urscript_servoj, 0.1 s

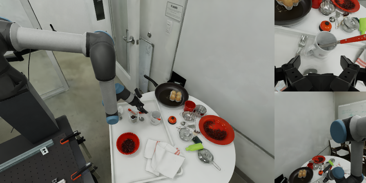R joints -206 13 79 -222 -98 -11, 619 -189 159, 52 -40 -75, -37 -90 23, 84. Camera 175 -684 1019, 42 56 -71, 80 -60 0
servoj([-3.5932, 0.2188, 1.3780, -3.8823, -1.7036, -0.1948])
rq_move(2)

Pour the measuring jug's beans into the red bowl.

servoj([-3.5902, 0.3544, 1.3584, -4.0907, -1.6694, -0.0762])
rq_move(1)
